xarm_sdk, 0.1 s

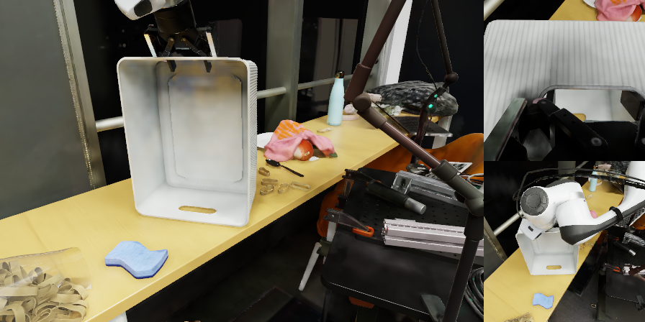R 678 199 354, 16 -56 -81, -96 -28 1, 80. Camera 231 794 430, 44 -82 -38, -88 -47 0
arm.set_servo_cartesian([677.5, 199.5, 354.3, 179.4, -35.8, -73.1])
arm.set_gripper_position(763)

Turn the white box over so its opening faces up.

arm.set_servo_cartesian([683.0, 205.8, 353.8, 180.0, -34.8, -72.1])
arm.set_gripper_position(849)
